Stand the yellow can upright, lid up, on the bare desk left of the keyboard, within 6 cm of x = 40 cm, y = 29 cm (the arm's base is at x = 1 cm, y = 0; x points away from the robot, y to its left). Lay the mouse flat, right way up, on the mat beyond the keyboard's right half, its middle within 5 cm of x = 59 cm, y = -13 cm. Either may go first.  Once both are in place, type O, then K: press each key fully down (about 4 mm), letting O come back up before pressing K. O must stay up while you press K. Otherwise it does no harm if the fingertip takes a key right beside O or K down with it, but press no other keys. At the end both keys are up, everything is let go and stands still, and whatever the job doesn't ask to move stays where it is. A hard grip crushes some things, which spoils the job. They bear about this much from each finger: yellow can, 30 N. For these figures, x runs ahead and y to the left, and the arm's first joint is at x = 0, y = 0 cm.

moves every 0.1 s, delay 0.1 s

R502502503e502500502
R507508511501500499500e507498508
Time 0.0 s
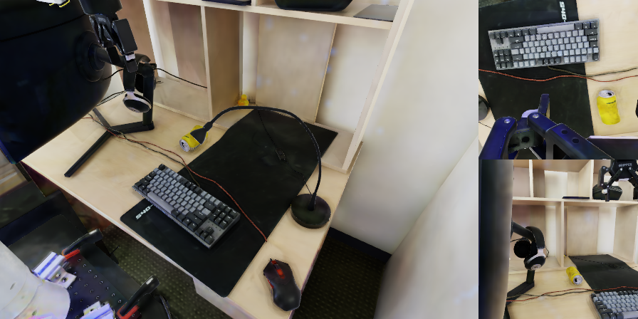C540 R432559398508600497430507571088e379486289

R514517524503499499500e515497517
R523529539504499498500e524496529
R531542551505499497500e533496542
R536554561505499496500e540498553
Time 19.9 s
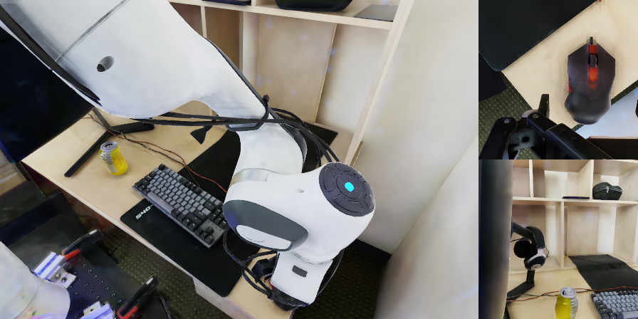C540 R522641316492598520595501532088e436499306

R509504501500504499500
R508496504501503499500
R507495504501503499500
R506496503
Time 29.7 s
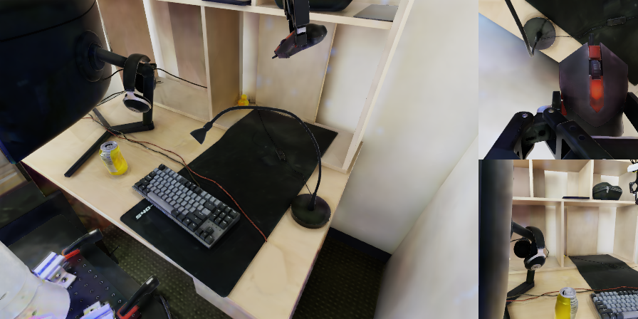C540 R531550404521598498493504600067e426499328

R476655525497477518490e522529528
R482599514500484513490e513519517
R465623507500480516490e513523521
R450643497499478519490e513528525
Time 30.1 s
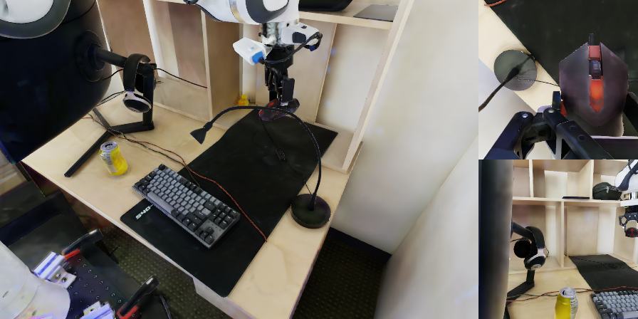C540 R524595411504600494472507596067e432508336

R458612496500483515490e510522519
R454619486499484515490e510526522
R456604482500486513490e508525519
R463579482501489511490e505518514
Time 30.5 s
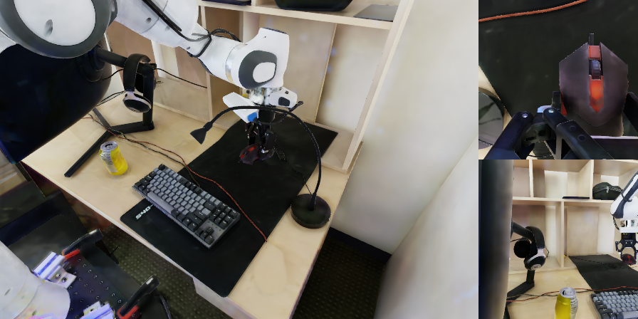C540 R508637407487598488452504587067e436516343

R478547489502494506490e503510508
R491518497503497503490
R499499503504499501490
R502492505504500501490
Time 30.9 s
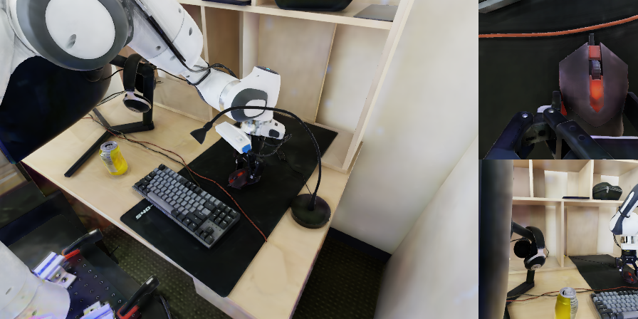C540 R502651403483597485447503585067e437520347

R501493505504500501490
R501494505504500501490
R501495504503500500490
R500497502
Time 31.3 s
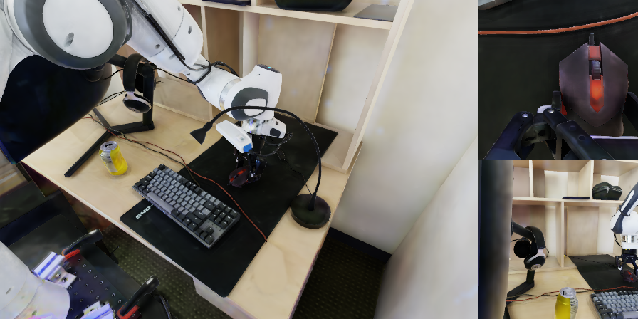C540 R502650404482598488446501584067e437520346

hold
R498500499
R498501498
R498501498
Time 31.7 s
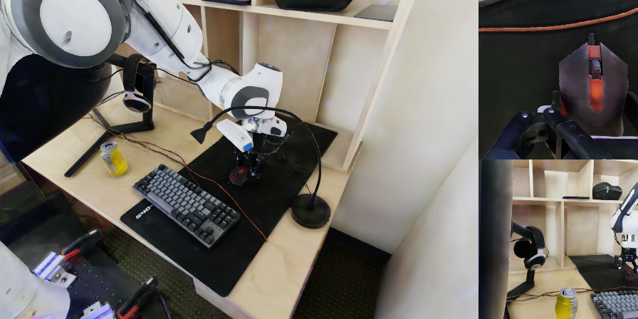C540 R503649405482598489447500584067e437519346

R499500499
R499500499
hold
hold
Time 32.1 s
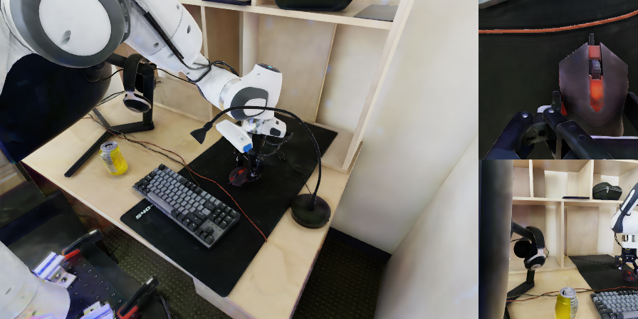C540 R502649404482598489447500585067e437519346

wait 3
R500506500
R500512500
R501516500
R501520501
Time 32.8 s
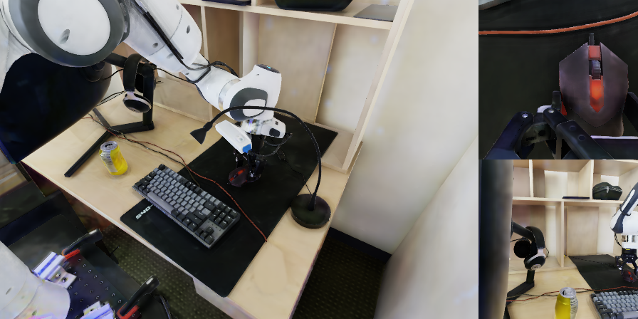C540 R502650404483598489447500585067e437519346

R502520502
R502519503
R503516504
R503512504
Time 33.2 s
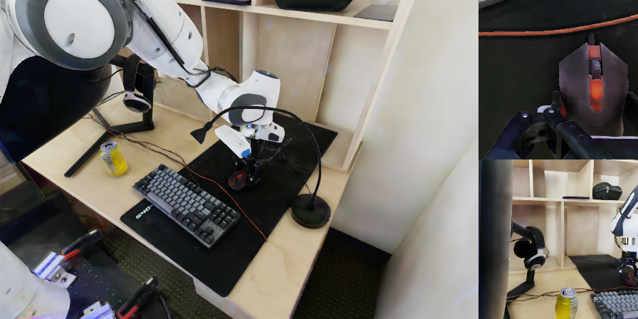C540 R501654403483598489447501585067e437520347

R503509505
R503507505
R503507505500500501521
R503507505500500501521
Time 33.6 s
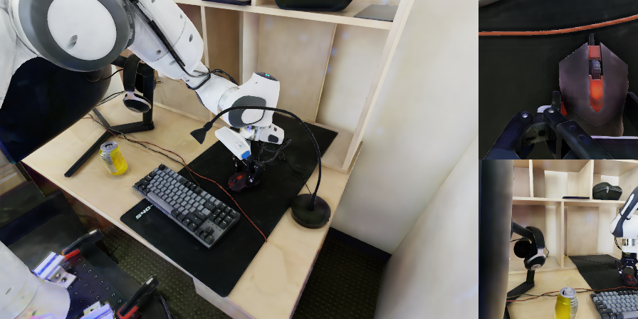C540 R501654403483598488447501585067e437521347

R503506505500500501521
R503505504500500501515
R502504503500500501505
R501502501
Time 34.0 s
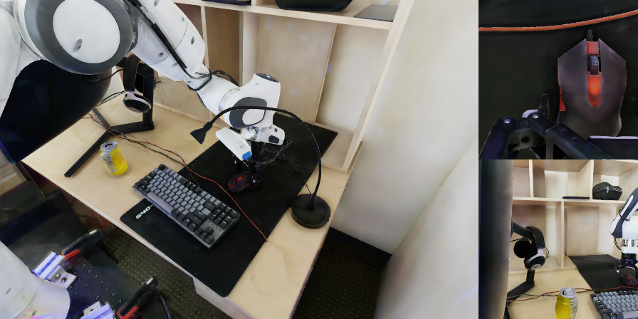C540 R502656404483598489447500584088e438522347

hold
hold
R498498499
R498498498
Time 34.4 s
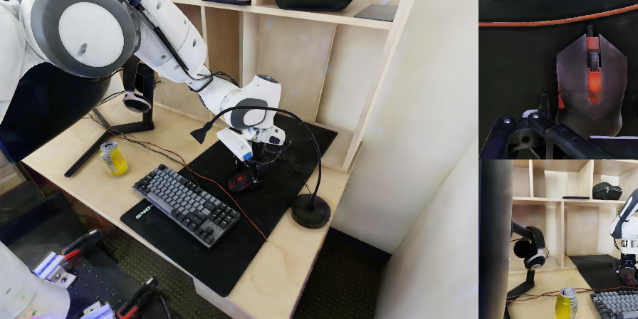C540 R502656405483598489446500584088e438524348

R499498498
R499498498
R499487498
R498476499
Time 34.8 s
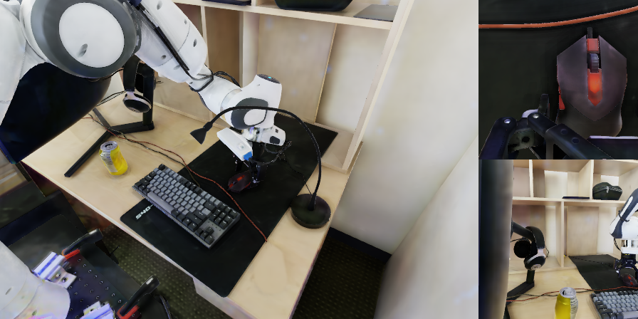C540 R502656404482598489447500585088e438523348

R492459496500499501500
R486445492499497501500
R472440484498494503500
R458441475496491504500
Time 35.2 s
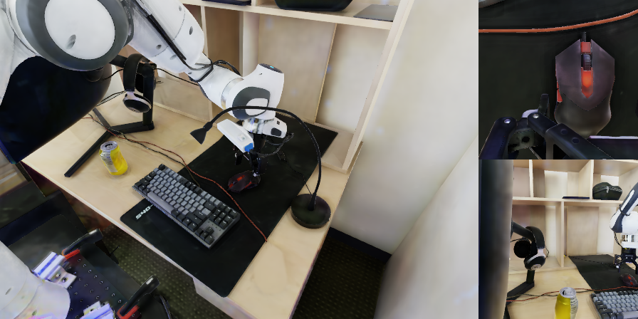C540 R501647405480597488446499584088e437519345

R450456468495489504460
R447471464494488503460
R447482463494488503460
R448492462493488502460
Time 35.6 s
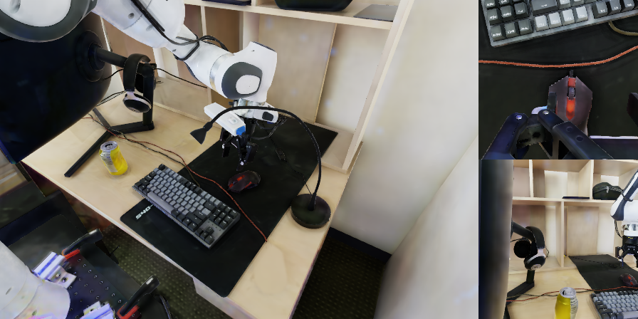C540 R490634400475595484438497579069e430509340

R449497463493488502460
R451499463494488502460
R452504464494489502460
R454509465494490501467
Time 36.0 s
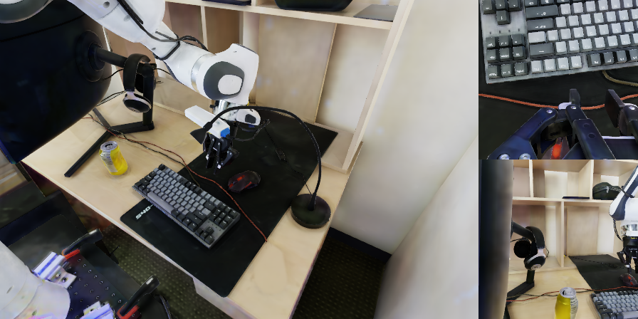C540 R476634392472593476430497572028e425504337

R458511467495491500477
R469509473496492499488
R478512479498494497500
R485514483499495496500
